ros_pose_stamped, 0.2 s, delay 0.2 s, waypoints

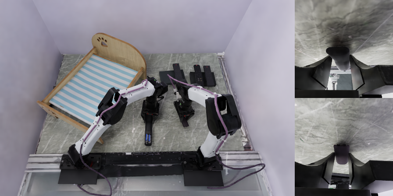R 242 -234 21, 0 -1 -100, 28 -96 1, 32. L 229 -37 17, -25 3 -97, -12 -99 0, 42. Camera -168 -15 958, 50 -1 -86, 1 -100 2
right_pose: {position: {x: 0.2418, y: -0.2344, z: 0.0207}, orientation: {x: 0.990, y: 0.139, z: 0.001, w: 0.003}}
right_gripper: {position: 0.0320}
left_pose: {position: {x: 0.2292, y: -0.0367, z: 0.0165}, orientation: {x: -0.990, y: 0.061, z: 0.125, w: 0.007}}
left_gripper: {position: 0.0421}

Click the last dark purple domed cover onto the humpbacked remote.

right_pose: {position: {x: 0.1925, y: -0.2446, z: 0.0696}, orientation: {x: 0.973, y: 0.230, z: 0.006, w: -0.001}}
right_gripper: {position: 0.0000}
left_pose: {position: {x: 0.2292, y: -0.0367, z: 0.0165}, orientation: {x: -0.991, y: 0.058, z: 0.118, w: 0.008}}
left_gripper: {position: 0.0000}
